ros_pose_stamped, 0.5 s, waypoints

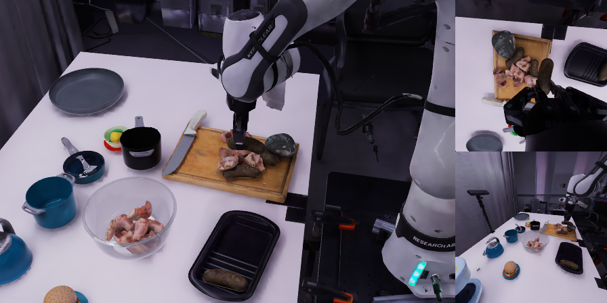R 420 -238 158, 0 2 -100, -8 100 2, 30. Camera 260 712 970, 15 -74 -66, -98 -20 0
pose: {position: {x: 0.4197, y: -0.2382, z: 0.1578}, orientation: {x: -0.038, y: 0.999, z: 0.008, w: 0.000}}
gripper: {position: 0.0299}

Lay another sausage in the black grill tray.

pose: {position: {x: 0.4137, y: -0.2351, z: 0.1692}, orientation: {x: -0.030, y: 1.000, z: -0.001, w: -0.002}}
gripper: {position: 0.0000}
